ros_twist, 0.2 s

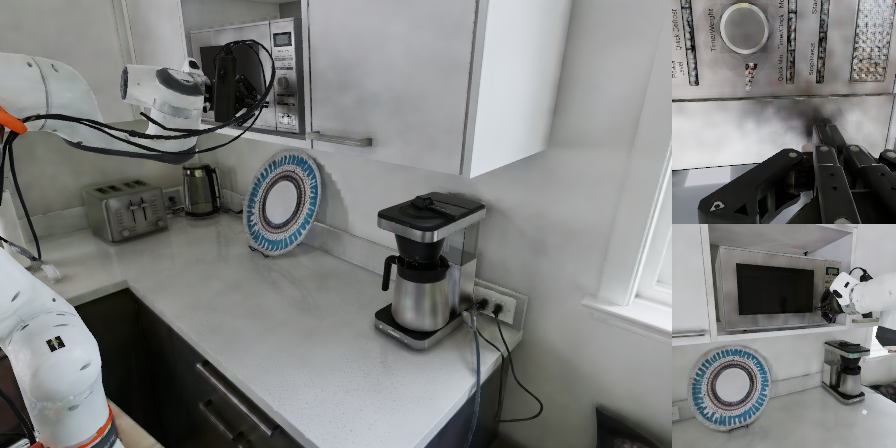R 615 101 596, 97 -14 -17, -17 1 -98, 0. Camera -168 -722 684, 75 56 -36, 60 -80 -1

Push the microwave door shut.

twist: {linear: {x: 0.000, y: 0.000, z: 0.000}, angular: {x: 0.00, y: 0.00, z: 0.00}}
gripper: {position: 0.000}
